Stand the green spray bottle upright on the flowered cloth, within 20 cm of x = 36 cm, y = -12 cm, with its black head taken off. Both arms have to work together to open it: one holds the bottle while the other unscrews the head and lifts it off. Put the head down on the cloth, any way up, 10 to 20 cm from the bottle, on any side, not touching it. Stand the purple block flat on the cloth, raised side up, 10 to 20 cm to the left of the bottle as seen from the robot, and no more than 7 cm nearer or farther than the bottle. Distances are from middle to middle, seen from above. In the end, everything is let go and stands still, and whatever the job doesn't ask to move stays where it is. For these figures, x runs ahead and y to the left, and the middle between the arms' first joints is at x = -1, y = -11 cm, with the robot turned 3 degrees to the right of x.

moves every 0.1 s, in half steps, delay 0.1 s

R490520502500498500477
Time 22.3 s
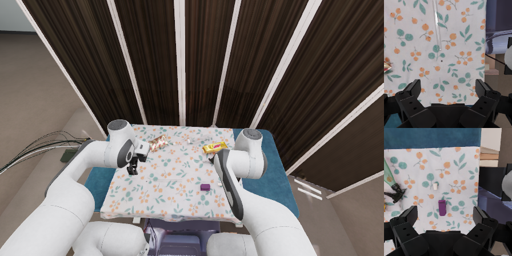C550 R559702335499600498492498400085e550616219 L436703346501600499490499400085e425616229

R480538505500498500477
R458582508500494500478
R436626511500492500493
R418658512498492500500
R412674510496492500500
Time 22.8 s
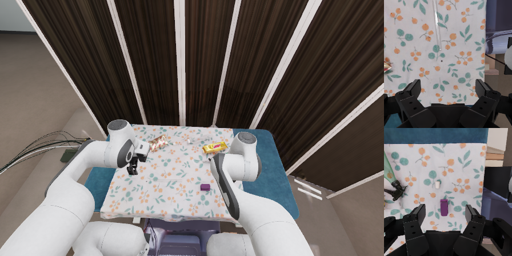C550 R555710337500600501495501400062e550615222 L436703346501600499490499400085e425616229

R410678510496494500500
R412674512496494500500
R418662512496494500500
R424650512496494502500
R440618507494496502500
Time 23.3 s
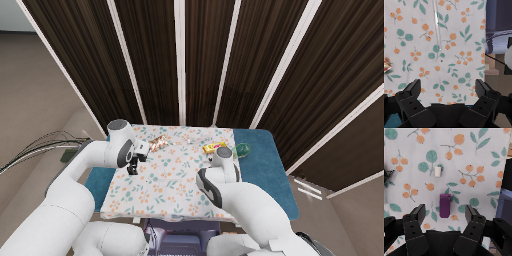C550 R541739340501600502501502400062e550609242 L436703346501600499490499400085e425616229

R454592504
R472556501
R480528505
R486512507
R488506505
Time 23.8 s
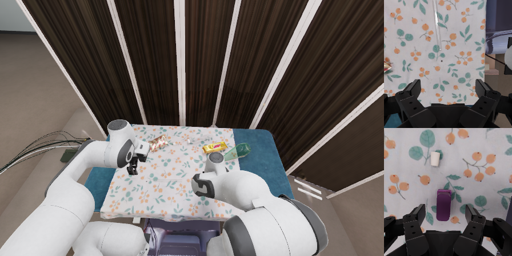C550 R535752340500600500504500400062e549608259 L436703346501600499490499400085e425616229

R488506503
R490508500
R490508500
R492508500
R494506500
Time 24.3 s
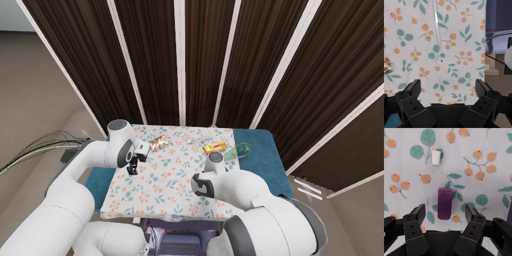C550 R534752341500600500503500400062e549608259 L436703346501600499490499400085e425616229

R496506502
hold
hold
hold
hold
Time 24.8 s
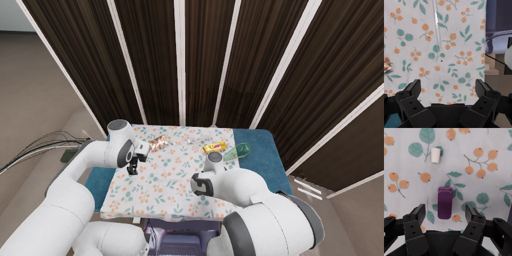C550 R533753341500600499502499400062e548609262 L436703346501600499490499400085e425616229

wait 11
R494516500
R486534503502502500500
R482560503
R482586501
R490598496
R498602494
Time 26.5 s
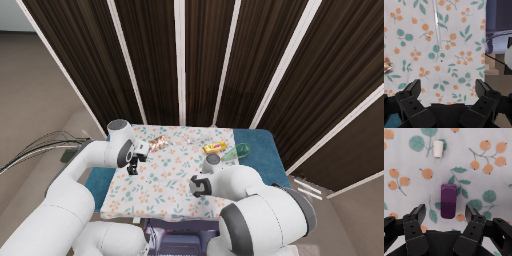C550 R531758342499600502501502400062e548610268 L436703346501600499490499400085e425616229

R502582496
R506562502
R508536508
R509518512
R506504510
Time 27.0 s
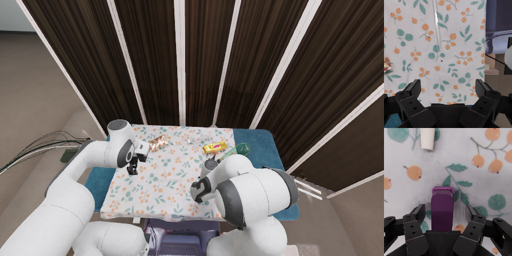C550 R530770341499600500501500400062e547613282 L436703346501600499490499400085e425616229

R506494508
R506496506498500498460
R506496504498500498460
R508496502498500498460
R508498500498500498460
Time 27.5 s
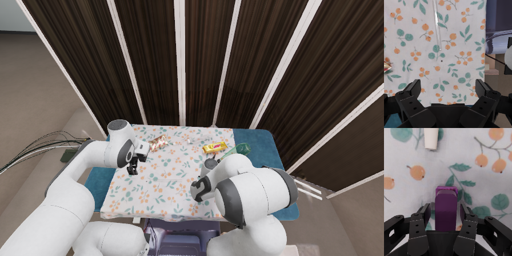C550 R530770342499600501501501400039e547614283 L436703346501600499490499400085e425616229

R508498500498500498468
R508498500498500498470
R508498500498500498470
R508498500498500498470
R506498500
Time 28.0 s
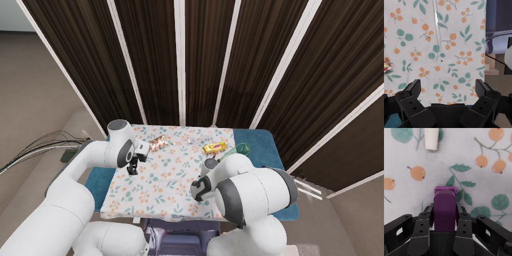C550 R530770342499600500501500400030e547614283 L436703346501600499490499400085e425616229

R504498498
hold
hold
hold
hold
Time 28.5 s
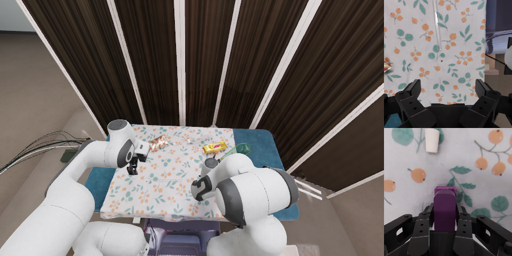C550 R531770342500600500501500400030e548613282 L436703346501600499490499400085e425616229

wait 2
R500476498
R500454498
R473416517502498500490
R448386537502496502490
R407400564504488502490
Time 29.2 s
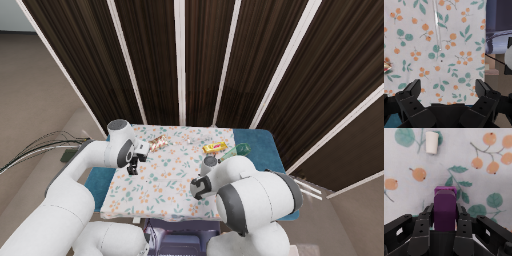C550 R530764342501600498500498400030e547612278 L436703346501600499490499400085e425616229

R374428584504484504490
R348466595502482506490
R334500598498484506490
R335524602494484504490
R339540604492484504490
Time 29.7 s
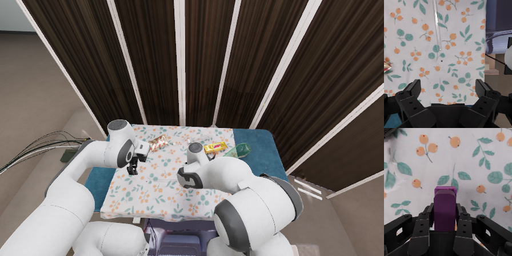C550 R510749356502600503510503401030e544611273 L436703346501600499490499400085e425616229

R354560599492484504490
R368576592492486504490
R399594569494490504490
R424608552494494502490
R453606532
